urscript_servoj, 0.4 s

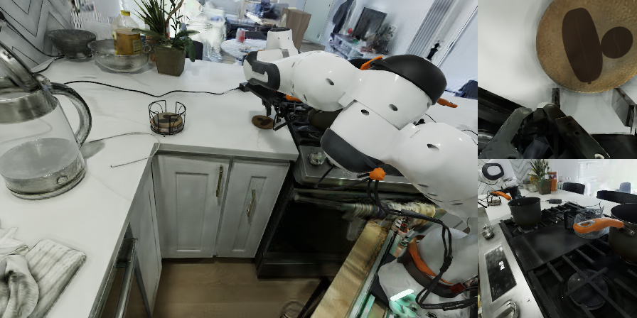R joints -136 -62 101 -91 50 109 61, 662 -176 18, -4 -24 -97, 99 -16 0, 54. Camera 201 600 472, 48 -62 -62, -70 -69 15
servoj([-2.3729, -1.0872, 1.7654, -1.5812, 0.8689, 1.8956, 1.0561])
rq_move(91)

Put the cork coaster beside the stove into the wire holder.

servoj([-2.2155, -1.0927, 1.7618, -1.5991, 0.8581, 1.9151, 1.0506])
rq_move(90)
